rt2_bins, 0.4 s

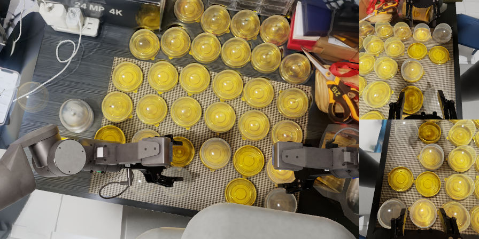R 222 -138 67, -1 49 -87, 100 -1 -1, 64. L 220 84 82, 7 -76 -65, -100 -7 -3, 64. Camera 93 69 1116, 20 1 -98, 6 -100 0

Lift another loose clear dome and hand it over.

0 123 149 140 128 128 128 20 102 193 123 63 124 145 19
